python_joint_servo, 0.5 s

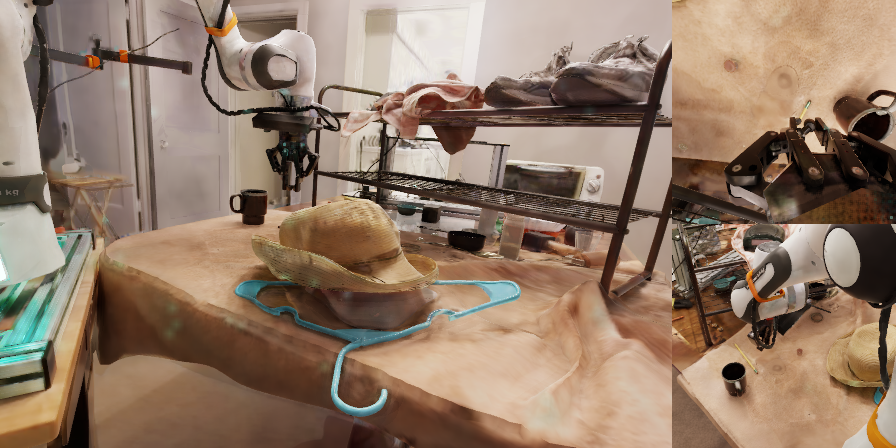R joints 5 14 14 -131 2 149 -30, 518 193 121, 5 10 -99, -72 69 3, 31. Camera 188 -662 245, 47 85 -23, 88 -46 7
arm.servo_j([0.083, 0.242, 0.247, -2.286, 0.031, 2.601, -0.517])
arm.gripper.move(0.031)

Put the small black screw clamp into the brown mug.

arm.servo_j([0.228, 0.206, 0.235, -2.275, -0.056, 2.515, -0.098])
arm.gripper.move(0.000)
